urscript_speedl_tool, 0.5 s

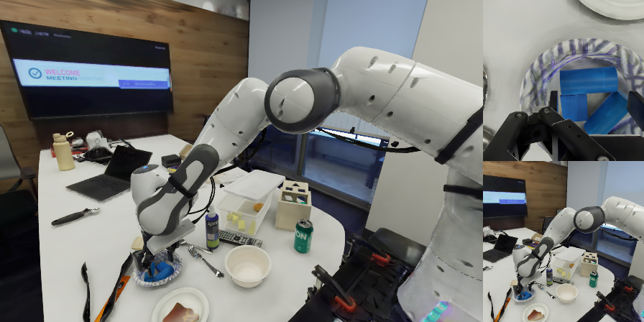R -247 563 536, 2 100 1, -63 2 -77, 72. Camera 609, 1 34 94, 100 -3 0

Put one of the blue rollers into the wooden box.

speedl(in_tool([0.002, -0.001, 0.001, -0.01, 0.00, -0.02]), a=5)
rq_move(47)
